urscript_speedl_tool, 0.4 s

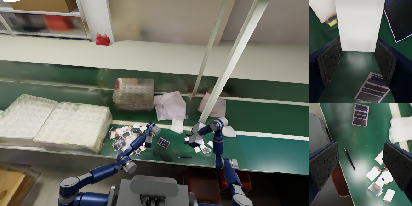R 263 972 491, -29 93 21, 38 -10 92, 58. L -10 1191 557, 1 100 1, 14 -1 99, 43. Camera 1227, 2 76 65, 100 -3 0

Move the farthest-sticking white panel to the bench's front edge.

speedl(in_tool([0.000, 0.000, 0.000, 0.00, 0.00, 0.00]), a=5) # right
rq_move(87) # right
speedl(in_tool([-0.005, -0.001, -0.003, 0.00, 0.00, 0.01]), a=5) # left
rq_move(161) # left
